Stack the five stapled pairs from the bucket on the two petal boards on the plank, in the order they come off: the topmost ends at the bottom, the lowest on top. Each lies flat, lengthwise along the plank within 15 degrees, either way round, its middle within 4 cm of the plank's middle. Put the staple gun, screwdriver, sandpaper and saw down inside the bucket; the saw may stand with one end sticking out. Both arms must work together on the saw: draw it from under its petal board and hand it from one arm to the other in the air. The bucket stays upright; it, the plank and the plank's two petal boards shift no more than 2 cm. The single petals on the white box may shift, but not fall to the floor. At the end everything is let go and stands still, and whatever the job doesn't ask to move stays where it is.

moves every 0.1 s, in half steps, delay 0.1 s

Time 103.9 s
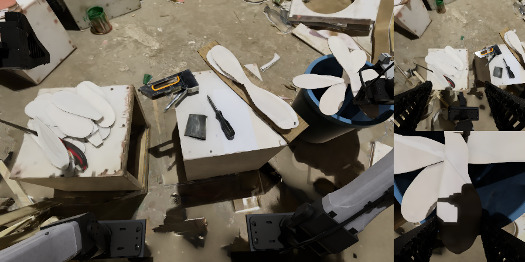C568 R637634333497598518600502503067 L432562306499588548600499505094

R447384463495492505500
R417424459492488508500
R400456463492482508500
R384482468492478508500
R381492473494478509500
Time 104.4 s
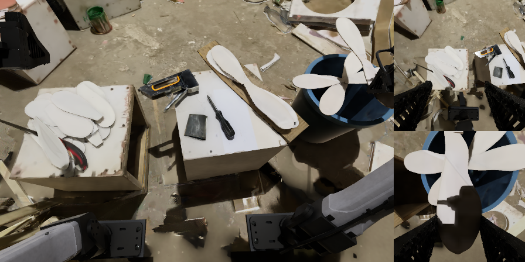C568 R630617330497598519600501508067 L432562306499588548600499505094

R391492482499478506500
R399488485502480502500
R430486494506486501500
R429488496506486501500
R423490495506486501500
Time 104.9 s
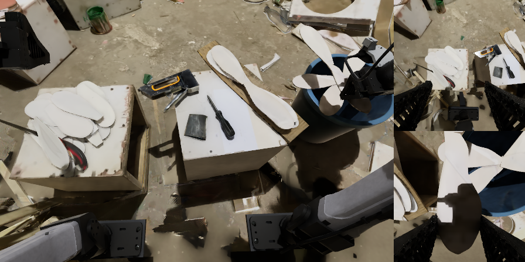C568 R610617326492599514598504521067 L432562306499588548600499505094

R406494491505482503500
R421490494505486503500
R425488497505488503500
R423492495505488503500
R406496489505486505500
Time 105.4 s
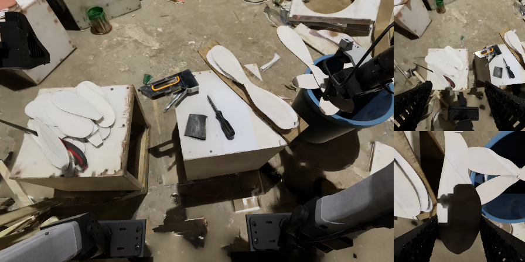C568 R597617325491599514595504531067 L432562306499588548600499505094

R422494491505490505500
R422492492505490505500
R422492492505492505500
R407496487503490507500
R421496488503492507500
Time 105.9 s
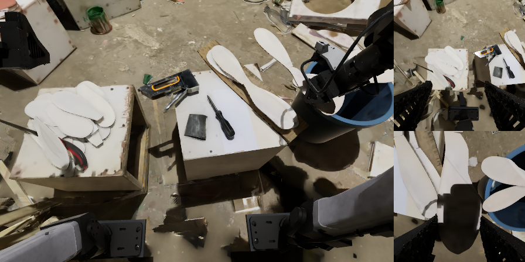C568 R582616324490599514591503541067 L432562306499588548600499505094

R425496489505492507500
R421500486505490507500
R413500486503488507500
R428498490503492507500
R446508492503496507500
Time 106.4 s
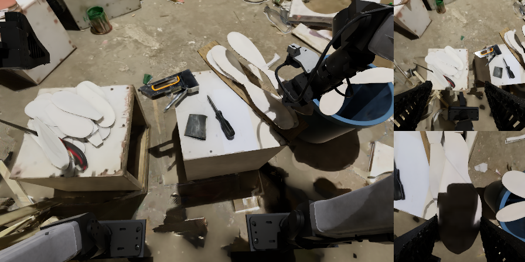C568 R567617323488598513586503551067 L432562306499588548600499505094

R458518488503500507500
R458524486501500506500
R463516492503500507500
R476514497503502505500
R486516497503504505500
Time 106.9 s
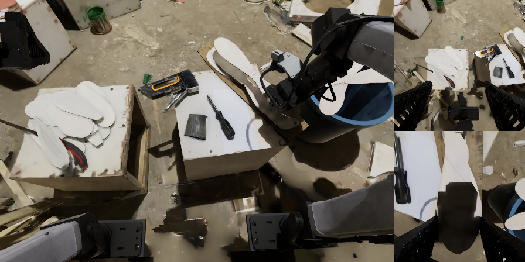C568 R561620322487598513584504554067 L432562306499588548600499505094

R489518493503504507500
R488522491501502506500
R487522493501502506500
R487522493501502506500
R487524493499502506500
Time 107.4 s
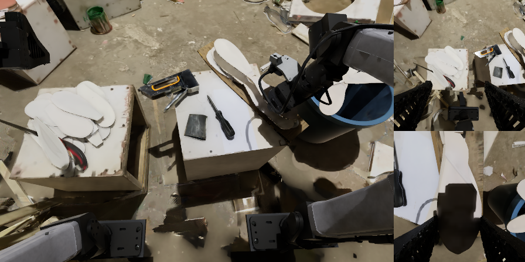C568 R561623323487598515584503554067 L432562306499588548600499505094

R487520493499502506500
R487516493499502506500
R488516491497502505500
R487514487494502507500
R487514487494502507500
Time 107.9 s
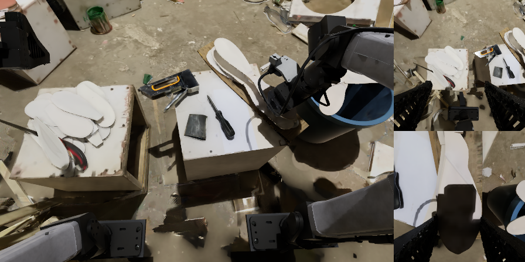C568 R561624323488598516584502554067 L432562306499588548600499505094

R487514487494502507500
R489512487495502505500
R490510491
R493506496
R498504500
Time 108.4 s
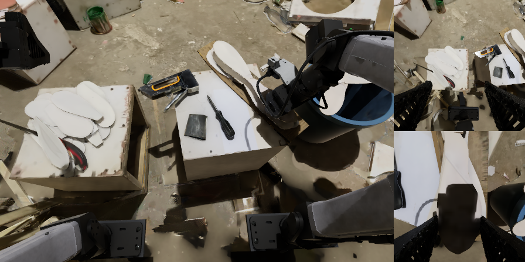C568 R560625322486598514585505553067 L432562306499588548600499505094

hold
hold
hold
hold
hold
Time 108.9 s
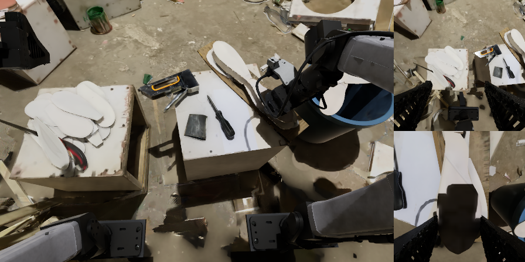C568 R559626322485598514585505553067 L432562306499588548600499505094

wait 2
R502500500500500500514
R500498500500500500514
R500498500500500500509
R502500500
R500500500
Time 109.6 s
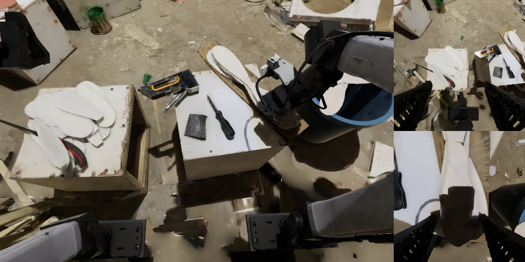C568 R559626322485598514585505553080 L432562306499588548600499505094

R500500500
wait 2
R507458497
R512416494
R521414505502514500500
R531426507502530498500
R538460503498544498500
R541478507497552497500
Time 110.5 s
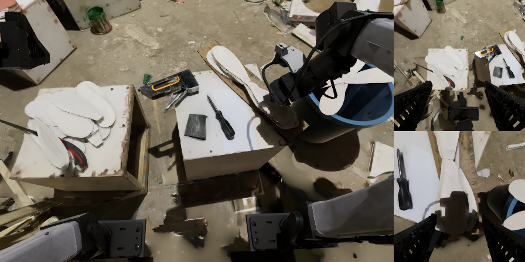C568 R562618325486597517588505547080 L432562306499588548600499505094

R549484517497558495500
R556490525497560493500
R559498530498562491500
R560502532498562491500
R562500535498564489500
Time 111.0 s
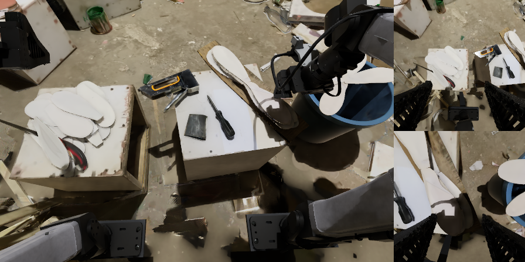C568 R567618328490598518598507517080 L432562306499588548600499505094

R564498541503564488500
R564496543503564488500
R564498543503564488500
R566498544503564488500
R568498542503564486500
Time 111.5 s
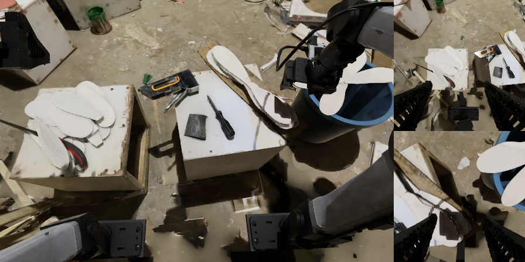C568 R574621334497599516598506482080 L432562306499588548600499505094

R569498540503564486500
R569498540503564486500
R567498538503564486500
R568498536503564486500
R567498532501564486500
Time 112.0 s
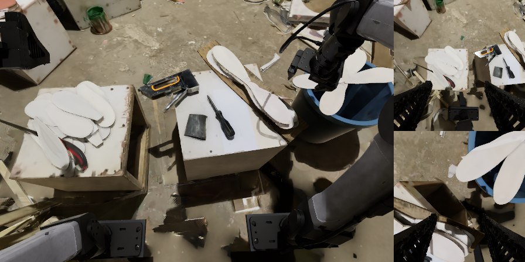C568 R582623341505599516586503449080 L432562306499588548600499505094

R567498530499564487500
R568500526497566487500
R567502519494566488500
R565504511492566488500
R564506506490564490500
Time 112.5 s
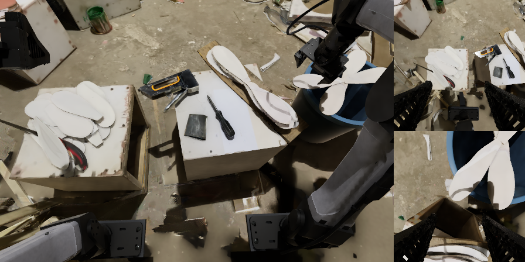C568 R591625351513598515563504423080 L432562306499588548600499505094

R563504504490564490500
R563506504488564489500
R549502491488548489500
R546502486488546489500
R543500481486542491500
